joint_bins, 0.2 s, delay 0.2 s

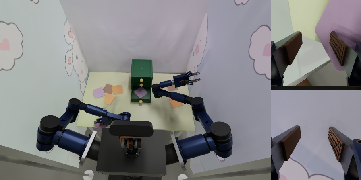R joints 157 -90 38 6 -134 0, 526 -457 342, 12 -95 27, -45 -30 -84, 46. L joints 31 90 -83 -64 119 -100, 243 318 33, 1 77 -64, 0 -64 -77, 45. Camera -187 -29 1282, 52 3 -85, 4 -100 -1

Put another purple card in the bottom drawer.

128 128 128 128 128 128 152 128 130 129 129 129 129 153
